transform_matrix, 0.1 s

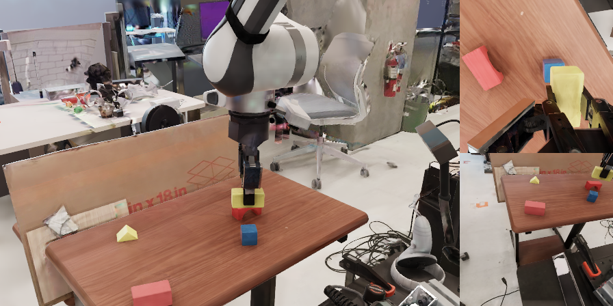R 511 5 104, -3 3 -100, -83 56 4, 30. Camera -55 485 484, 74 -57 -37, -61 -79 0
matrix: -0.560 -0.828 -0.031 0.511 -0.828 0.559 0.025 0.005 -0.004 0.040 -0.999 0.104; gripper: 0.030

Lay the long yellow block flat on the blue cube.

matrix: -0.560 -0.828 -0.001 0.509 -0.828 0.560 -0.002 0.002 0.002 0.000 -1.000 0.106; gripper: 0.000
